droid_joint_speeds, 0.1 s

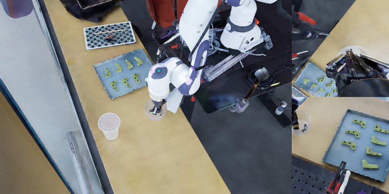R joints 28 48 -7 -118 8 160 60, 494 173 26, -7 -7 -100, 69 71 -10, 11. Camera 849 869 1241, -22 -54 -82, -93 38 0

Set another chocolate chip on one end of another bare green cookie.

[0.00, 0.00, 0.00, 0.00, 0.00, 0.00, 0.00, 0.87]
